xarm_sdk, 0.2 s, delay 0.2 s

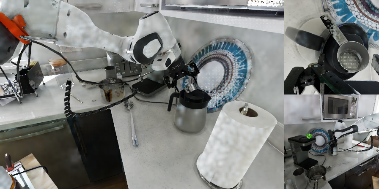R 711 -306 214, 39 -33 -86, 55 -66 51, 81. Camera 127 -544 548, 64 56 -52, 64 -77 -3
arm.set_servo_cartesian([710.8, -305.7, 213.8, 149.4, -4.4, 42.6])
arm.set_gripper_position(783)

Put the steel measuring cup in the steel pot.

arm.set_servo_cartesian([720.1, -311.6, 211.1, 148.4, -4.4, 43.9])
